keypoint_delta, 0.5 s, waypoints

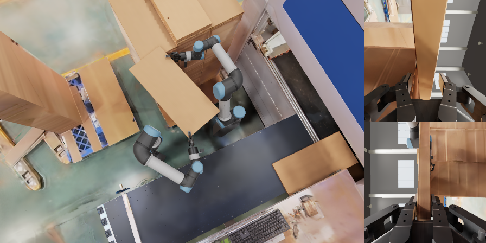R 55 1526 220, -20 0 98, 0 100 0, 18. L -122 1530 856, -100 0 -10, 0 -100 0, 45. Camera 1941, 0 98 20, 100 0 0

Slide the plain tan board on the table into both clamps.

R500500500500518500500482500 L492500500499504500499495500
